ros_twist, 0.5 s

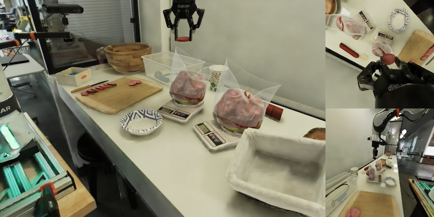R 580 -147 287, 3 2 -100, -49 87 0, 49. Camera 1 -667 416, 59 66 -47, 73 -68 -3

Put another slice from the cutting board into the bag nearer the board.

twist: {linear: {x: 0.024, y: -0.017, z: -0.129}, angular: {x: 0.00, y: 0.01, z: 0.02}}
gripper: {position: 0.009}
